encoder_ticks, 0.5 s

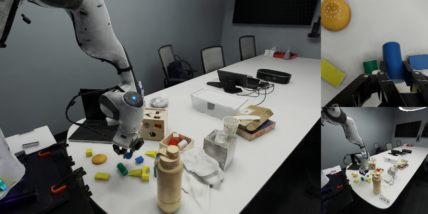R joints -4 39 -1 -133 70 159 30, 430 -21 72, 3 34 -94, 97 -24 -5, 30. Camera 118 -644 648, 57 69 -44, 77 -64 -1
1998,2487,2039,532,2839,3862,2385,30

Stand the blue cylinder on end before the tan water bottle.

2307,2485,1789,426,2614,3962,2765,0
